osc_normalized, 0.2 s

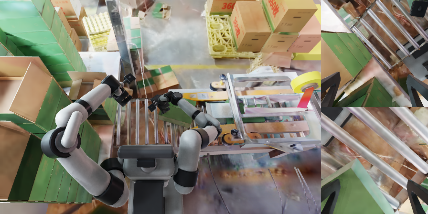R 451 -21 86, -8 29 -95, 74 65 14, 90. L 357 167 412, 31 -1 -95, -65 -73 -21, 89. Camera -151 -49 1250, 47 1 -88, 1 -100 0

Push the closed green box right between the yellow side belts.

[0.121, 0.100, -0.023, -0.030, 0.077, -0.266, -0.99, 0.000, 0.000, 0.000, 0.000, 0.000, 0.000, -0.98]
